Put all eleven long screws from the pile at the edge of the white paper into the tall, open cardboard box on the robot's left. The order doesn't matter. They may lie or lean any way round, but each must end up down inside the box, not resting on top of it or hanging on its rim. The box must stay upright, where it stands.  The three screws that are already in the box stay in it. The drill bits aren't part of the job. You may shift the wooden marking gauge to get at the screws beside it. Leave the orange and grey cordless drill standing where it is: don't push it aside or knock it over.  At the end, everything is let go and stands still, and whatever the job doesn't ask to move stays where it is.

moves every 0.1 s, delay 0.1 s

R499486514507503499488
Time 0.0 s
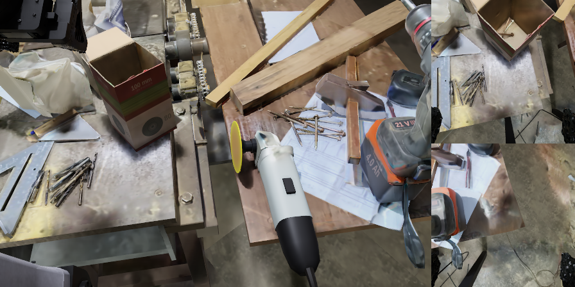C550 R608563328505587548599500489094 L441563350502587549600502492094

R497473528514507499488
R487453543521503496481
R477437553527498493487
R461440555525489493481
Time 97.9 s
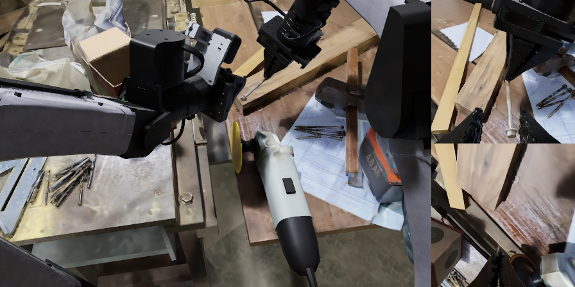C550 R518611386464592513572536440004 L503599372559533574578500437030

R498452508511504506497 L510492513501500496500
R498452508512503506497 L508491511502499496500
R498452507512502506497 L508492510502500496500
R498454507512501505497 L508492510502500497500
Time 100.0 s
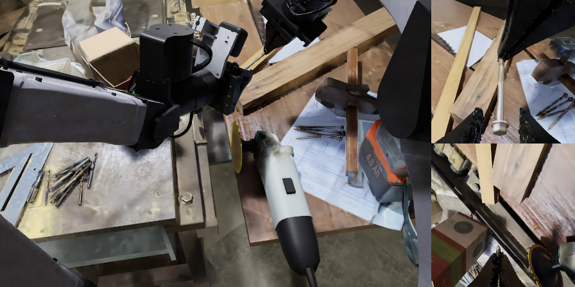C550 R518598388459588524566547442004 L506598375560530574578499437030

hold
hold
hold
hold
L500501500500500500469
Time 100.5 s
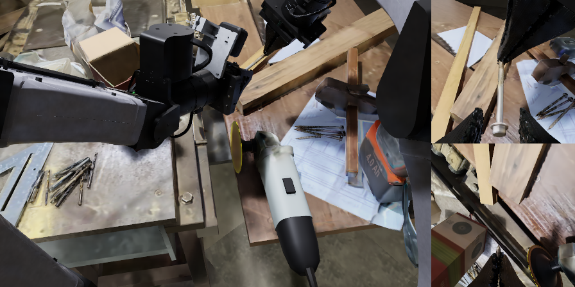C550 R518598388459588523566546441004 L506598375560530574578499437030

L500500500500500500469
R500500500500500500520 L500500500500500500488
R500500500500500500520 L500500500500500500491
R500500500500500499514 L500500500500500500491
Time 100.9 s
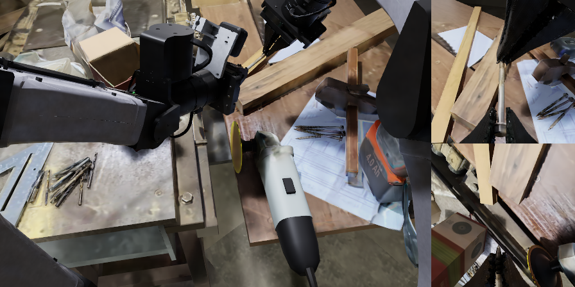C550 R518598388459588523567546441015 L506598375560530574578499437010

L500500500500500500491
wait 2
R511488503504500501500 L496501493499501500491
R522475506508500502500 L491502487499502501491
R521475505508500502500 L479512475493502506491
R514476503508499502500 L469523463486503511491
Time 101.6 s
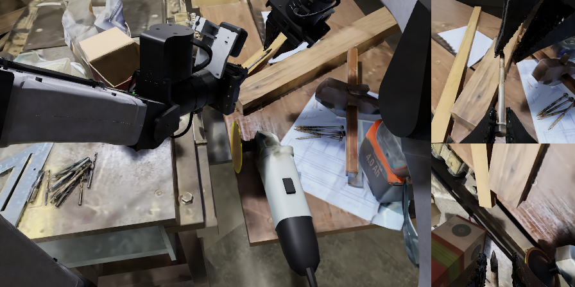C550 R521599389460588524566546440022 L505598375560531574578499437010

R504481497511486497500 L462529466473502520491
R499485494515473492500 L460535473461501527491
R500491490517465488500 L462522476458502529491
R502498487516461486500 L461508473459503528491
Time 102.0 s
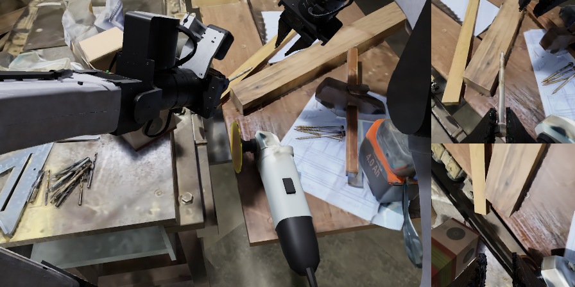C550 R525599390460588525573547450022 L496599371552552567579500439010

R504503483515459484500 L455502462460505528491
R504504482514458484500 L449498454460505527491
R503504481514457484500 L442490451463506526491
R503502481513456485500 L437482450467506524491
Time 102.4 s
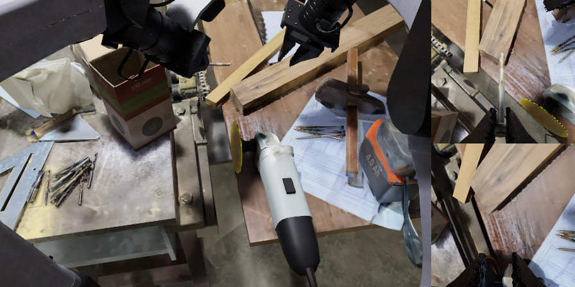C550 R527604388463591520590540485022 L487589371539577550578501437010

R502502479512456486500 L434481461475506521491
R503501479512455487500 L433482471481506518491
R503503476510455487500 L432488482487506516491
R503501477510455488500 L432492491492507515491
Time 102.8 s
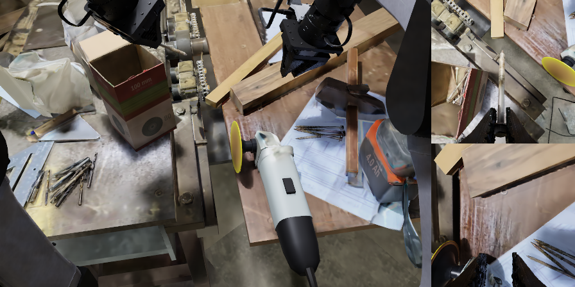C550 R529610385467593514593529524022 L468576370525588541577507436010

R503498477510454489500 L432501490489505514491
R503498477509454490500 L433507489485503513491
R504498476508454491500 L453530496478504512491
R504497475507454491500 L472550502472506511491
